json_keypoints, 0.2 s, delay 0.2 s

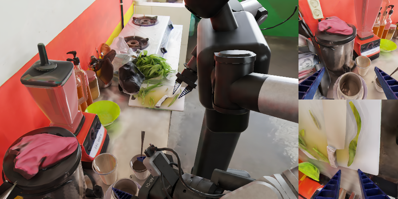R 146 -242 53, 49 31 -82, -87 25 -42, 35. L 246 409 303, 88 -39 -28, -41 -91 -1, 103. Camera 138 718 823, 12 -75 -64, -99 -16 -1
{"right": {"points": [87.7, -278.7, 151.5, 170.1, -248.8, 65.0, 121.9, -235.2, 41.5]}, "left": {"points": [140.6, 455.7, 336.3, 220.9, 352.6, 302.7, 271.2, 465.3, 303.7]}}

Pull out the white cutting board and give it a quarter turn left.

{"right": {"points": [35.1, -264.0, 136.7, 139.2, -240.6, 73.3, 92.1, -228.6, 32.3]}}
